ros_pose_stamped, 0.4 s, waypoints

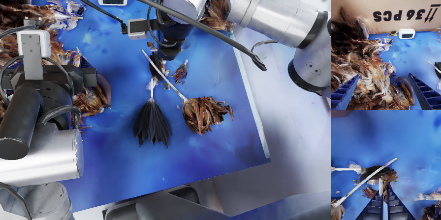R 471 -55 79, 5 6 -100, 98 -20 4, 9. L 437 215 185, 80 -14 -59, -16 -99 1, 103. Camera 182 160 711, 17 -27 -95, -26 -94 22
right_pose: {position: {x: 0.4707, y: -0.0553, z: 0.0788}, orientation: {x: -0.774, y: -0.633, z: -0.038, w: 0.005}}
right_gripper: {position: 0.0088}
left_pose: {position: {x: 0.4373, y: 0.2152, z: 0.1854}, orientation: {x: 0.888, y: -0.070, z: 0.453, w: 0.041}}
left_gripper: {position: 0.1034}

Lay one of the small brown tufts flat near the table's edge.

right_pose: {position: {x: 0.4552, y: -0.0494, z: 0.0964}, orientation: {x: -0.867, y: -0.497, z: -0.035, w: 0.010}}
right_gripper: {position: 0.0000}
